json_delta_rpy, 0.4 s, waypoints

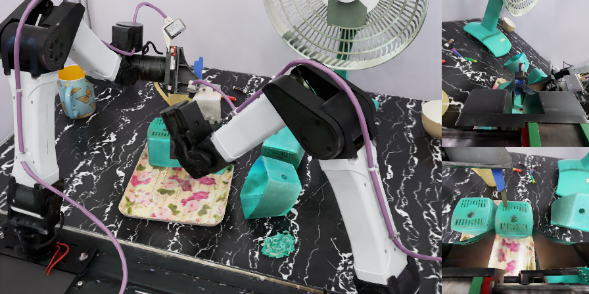R 319 93 73, 92 17 -36, 19 -98 1, 86. L 407 125 157, 31 -95 -10, -79 -31 53, 11. Camera -475 -183 714, 76 23 -61, 30 -95 0

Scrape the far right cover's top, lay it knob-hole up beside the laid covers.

{"right": {"position": {"x": 0.5, "y": -0.4, "z": -0.6}, "rotation": {"roll": 0.0, "pitch": 0.0, "yaw": 0.5}, "grip": 1.00}, "left": {"position": {"x": 2.6, "y": -0.9, "z": 4.7}, "rotation": {"roll": 0.2, "pitch": -0.8, "yaw": 0.4}, "grip": 0.00}}
